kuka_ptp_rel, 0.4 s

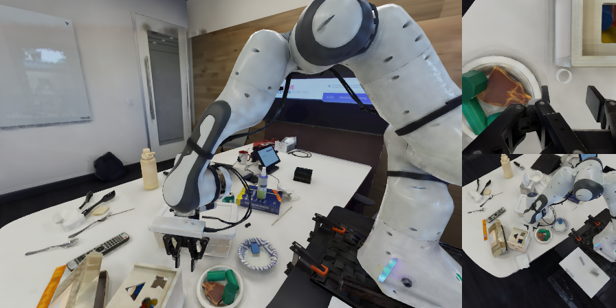R joints 29 40 3 -119 30 155 60, 455 318 116, -16 22 -96, 85 53 -2, 44. Camera 85 557 621, 61 -72 -32, -76 -65 3

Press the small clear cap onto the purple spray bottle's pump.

PTP_REL {A1 -1.12, A2 1.54, A3 1.41, A4 0.51, A5 1.14, A6 0.85, A7 -1.42}
GRIP(43.8)
